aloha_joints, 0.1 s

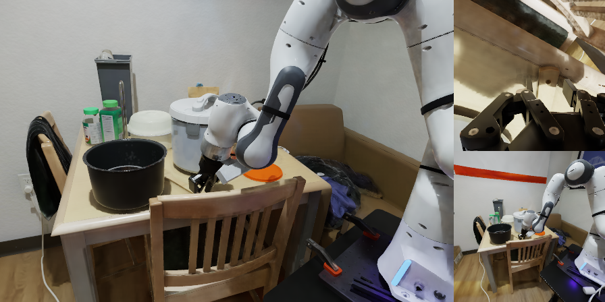R joints 16 28 0 -132 -32 177 38, 551 189 16, 29 4 -96, -13 99 1, 46. Camera -63 650 506, 68 -62 -40, -65 -75 5
[0.273, 0.485, -0.008, -2.301, -0.557, 3.081, 0.667, 0.53]

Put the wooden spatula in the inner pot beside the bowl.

[0.276, 0.493, -0.007, -2.288, -0.554, 3.066, 0.673, 0.06]
